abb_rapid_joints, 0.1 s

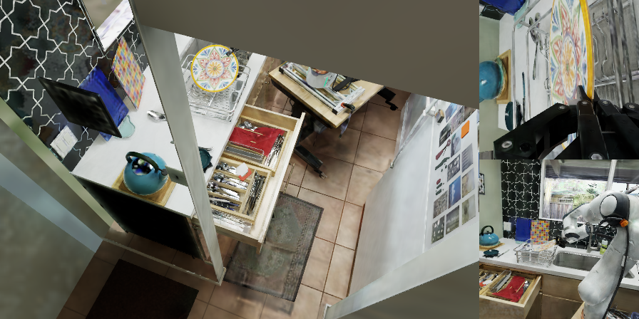R joints -8 -20 -21 -144 91 165 144, 497 -280 428, 84 -8 -53, -53 -24 -81, 4. Camera 1392 833 1693, -34 -39 -86, -75 66 -1
MoveAbsJ [-8.3,-19.9,-20.7,-143.9,90.9,164.5,144.0], vmax, fine, tool0;
g_MoveTo 4.2;

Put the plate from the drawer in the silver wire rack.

MoveAbsJ [-8.9,-18.8,-20.8,-144.1,90.0,166.0,143.8], vmax, fine, tool0;
g_MoveTo 0.0;
